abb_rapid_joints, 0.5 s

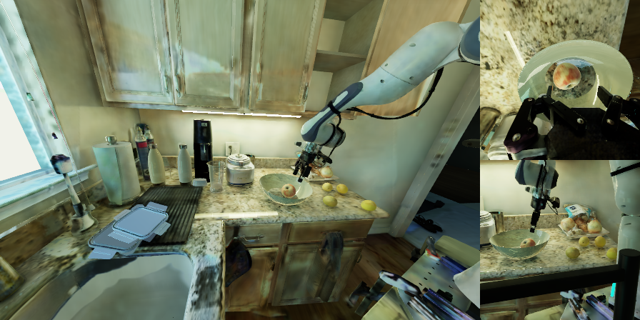R joints 35 22 -28 -123 40 146 -84, 587 92 139, 12 20 -97, -87 49 0, 88. Camera 93 692 473, 86 -40 -33, -41 -91 5
MoveAbsJ [34.5,21.6,-27.8,-123.3,39.7,146.3,-84.4], vmax, fine, tool0;
g_MoveTo 87.8;

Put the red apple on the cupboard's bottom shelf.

MoveAbsJ [33.0,24.7,-25.9,-121.1,42.3,147.0,-85.9], vmax, fine, tool0;
g_MoveTo 88.0;
